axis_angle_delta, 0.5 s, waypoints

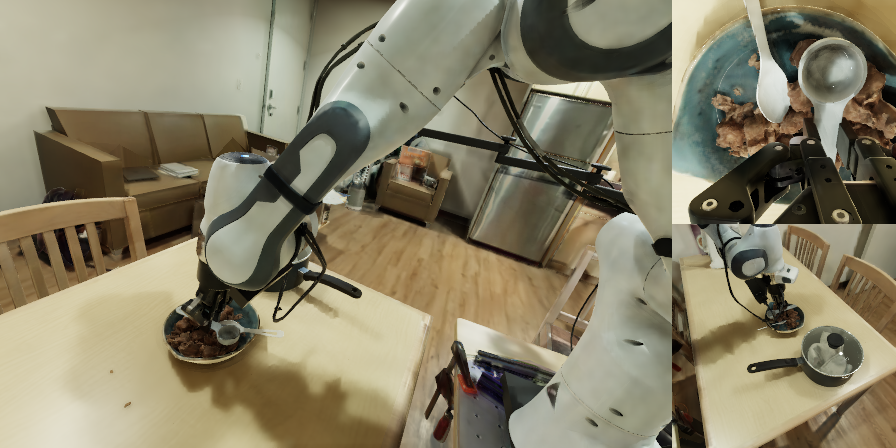R 624 51 58, 13 0 -99, 4 100 0, 19. Camera 314 417 511, 25 -88 -40, -92 -35 20

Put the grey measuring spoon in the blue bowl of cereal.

position: 0.4 0.0 -0.1; rotation: -0.52 -0.39 -0.76 0.4; gripper: 0.0
